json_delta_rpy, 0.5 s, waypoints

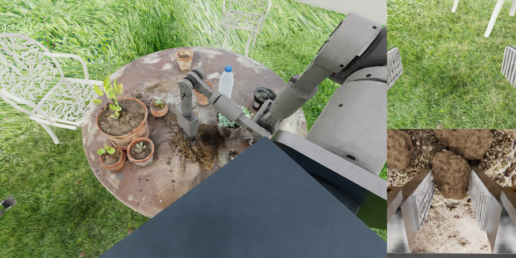R 413 -286 55, -1 -1 -100, -100 0 1, 31. L 602 449 41, 73 2 -68, 2 -100 -1, 81. Base. Head -36 54. Camera 47 -36 777, 46 -35 -82, -59 -81 1

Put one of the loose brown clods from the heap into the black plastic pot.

{"right": {"position": {"x": -3.0, "y": -124.9, "z": 127.3}, "rotation": {"roll": 0.4, "pitch": -0.1, "yaw": -0.2}, "grip": 0.36}, "left": {"position": {"x": -0.1, "y": 0.2, "z": 0.0}}, "base": {"forward": -0.1, "left": -0.1, "turn_left": 0.0}}
